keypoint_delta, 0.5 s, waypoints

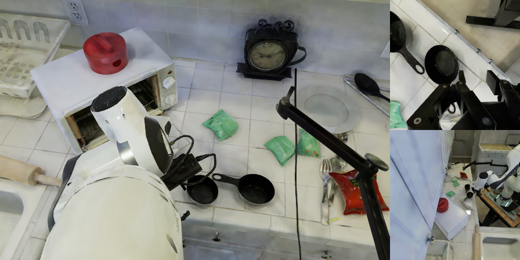R -50 732 350, 29 96 -5, -83 22 -51, 40. Camera 840, 0 80 59, 100 0 0

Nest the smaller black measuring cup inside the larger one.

R515504519502499501503500500
